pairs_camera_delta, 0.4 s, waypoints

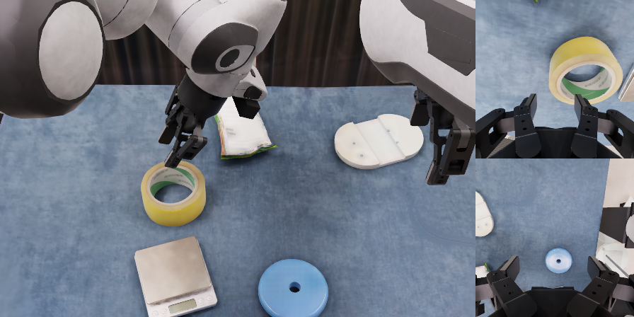R 223 -12 701, 0 65 76, 2 76 -65, 85. L -115 -18 1008, -47 68 57, 26 72 -64, 48. Camera 835, 0 -66 -75

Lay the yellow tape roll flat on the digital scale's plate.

L: position x=-3 y=+25 z=+30 rotation rx=+0.0 ry=-0.5 rz=+0.3 grip=-1
